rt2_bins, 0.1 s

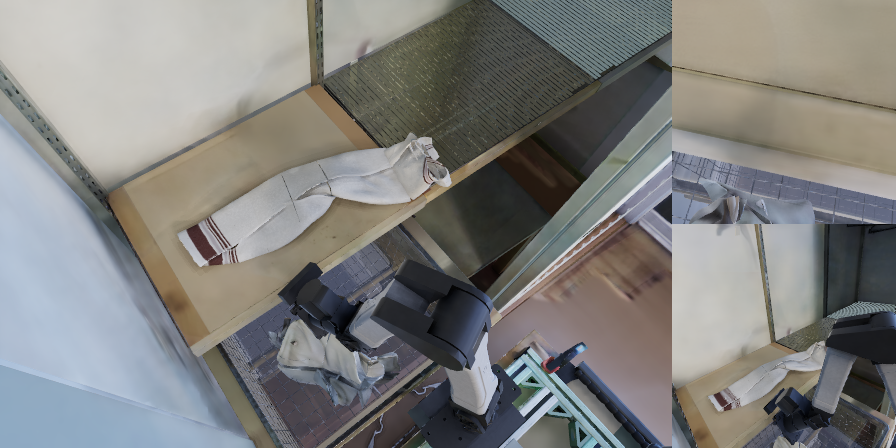R 343 118 -87, 66 13 -74, 19 -98 -1, 0. Camera 76 256 920, 37 -28 -89, -60 -80 0

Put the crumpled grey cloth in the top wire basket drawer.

0 121 131 142 127 133 130 255
